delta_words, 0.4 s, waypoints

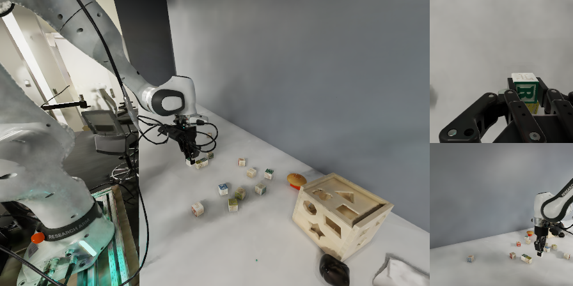R -125 371 577, -3 100 -3, -71 0 70, 30. Camera 450, -2 45 89, 100 4 0

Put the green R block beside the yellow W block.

R left 11 down 31 away 29 tipaway 1 cw 8 tipright 2 close 29
